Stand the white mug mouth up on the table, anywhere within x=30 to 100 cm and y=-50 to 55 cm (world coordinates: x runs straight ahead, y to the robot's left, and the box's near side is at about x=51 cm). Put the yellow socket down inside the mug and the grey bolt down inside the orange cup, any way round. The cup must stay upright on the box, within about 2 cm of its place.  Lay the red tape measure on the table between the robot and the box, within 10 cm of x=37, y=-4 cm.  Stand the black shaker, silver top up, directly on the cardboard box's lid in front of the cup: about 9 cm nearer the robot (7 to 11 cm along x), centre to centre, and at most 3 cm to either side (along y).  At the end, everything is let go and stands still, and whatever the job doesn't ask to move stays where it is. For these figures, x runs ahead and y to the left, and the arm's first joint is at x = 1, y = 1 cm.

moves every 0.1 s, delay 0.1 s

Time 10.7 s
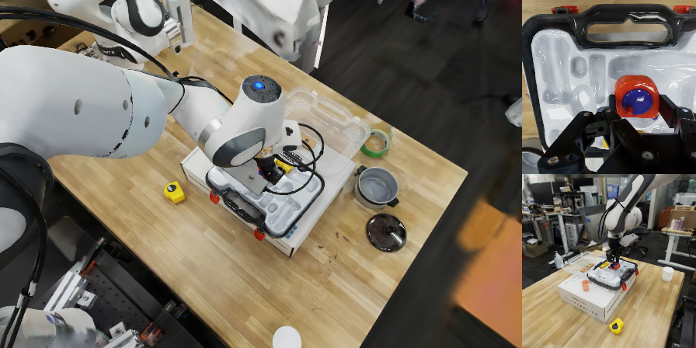C563 R498704347499600501423498564055e424569285

R463484470
R462484469
R459485467
R466485472
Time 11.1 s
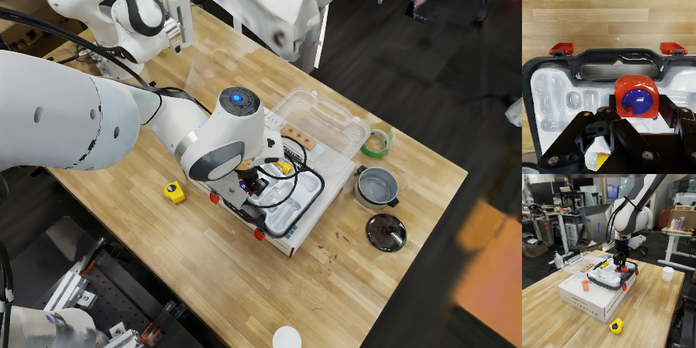C563 R487704339498600501423498564055e419564280

R465487472
R464489471
R460492468
R467491474
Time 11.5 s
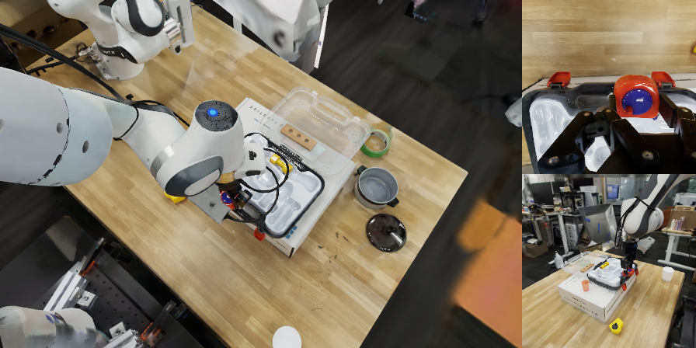C563 R478704332498600501423498564055e413560275

R468496475
R468501475
R469505476
R469513477
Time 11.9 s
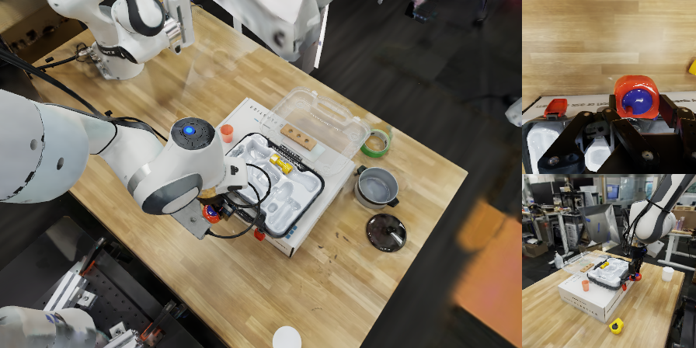C563 R469707324498600500423498564055e409557271

R471519479
R476518484
R482525488
R487532492
